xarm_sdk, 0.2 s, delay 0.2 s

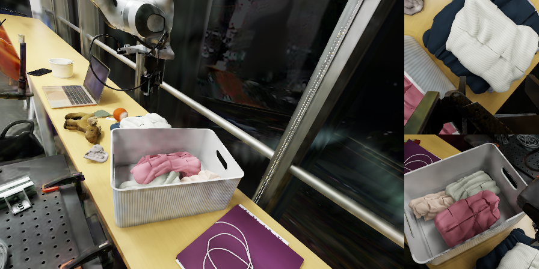R 637 288 238, 0 3 -100, 76 65 2, 72. Camera 292 -411 548, 60 63 -49, 78 -58 21
arm.set_servo_cartesian([636.9, 288.3, 237.5, 178.9, -1.1, 130.6])
arm.set_gripper_position(692)

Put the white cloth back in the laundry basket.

arm.set_servo_cartesian([646.2, 300.7, 229.5, 180.2, 0.2, 130.4])
arm.set_gripper_position(696)
